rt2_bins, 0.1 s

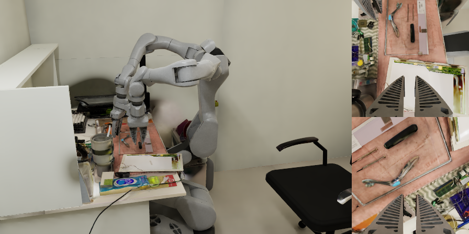R 264 -63 63, 21 -5 -98, 41 91 4, 30. L 120 172 116, 1 -26 -97, -100 -6 0, 27. Base. Camera 56 1697 805, -8 -94 -34, -100 9 0

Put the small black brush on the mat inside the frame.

0 134 125 128 128 127 143 188 128 128 128 128 128 128 196 128 128 128
